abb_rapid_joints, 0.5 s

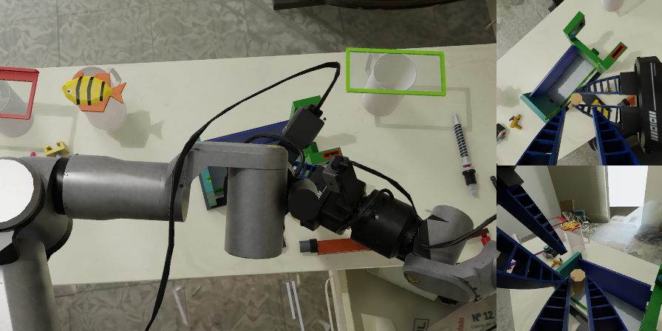R joints -54 -59 91 -98 110 28 91, 408 -4 176, 49 85 -18, 83 -52 -20, 17. L joints -85 40 -69 -112 62 87 31, 393 1 227, 38 -10 -92, -51 -85 -12, 35. Camera 138 31 1125, 28 1 -96, 2 -100 0
T_ROB_R: MoveAbsJ [-54.4,-58.8,91.0,-98.4,109.7,28.4,90.8], vmax, fine, tool0;
T_ROB_R: g_MoveTo 17.4;
T_ROB_L: MoveAbsJ [-85.0,39.6,-68.9,-112.0,62.0,87.0,31.5], vmax, fine, tool0;
T_ROB_L: g_MoveTo 35.5;

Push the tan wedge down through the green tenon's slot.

T_ROB_R: g_MoveTo 2.1;
T_ROB_L: MoveAbsJ [-85.9,40.6,-67.7,-113.4,63.3,88.3,30.9], vmax, fine, tool0;
T_ROB_L: g_MoveTo 36.0;
